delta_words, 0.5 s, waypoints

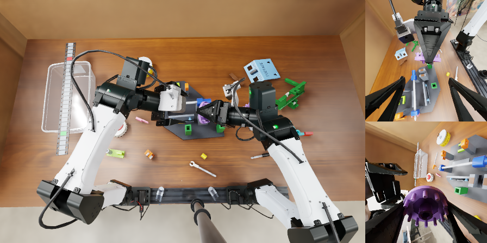R 69 628 228, -87 44 24, 48 87 11, 72. L -2 601 235, 83 55 2, -9 18 -98, 84. Camera 894, -1 95 30, 100 1 0

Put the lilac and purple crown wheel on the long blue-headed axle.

R right 0 tipaway 0 close 41 L right 11 up 7 near 4 tipaway 2 cw 4 tipright 2 open 1
